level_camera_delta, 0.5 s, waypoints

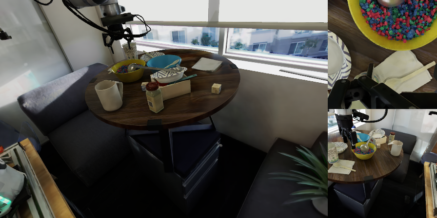R -261 263 883, 0 100 1, -91 0 -42, 88. Camera 378, -8 61 79, 99 13 0

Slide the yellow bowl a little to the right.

R499562493500500500500
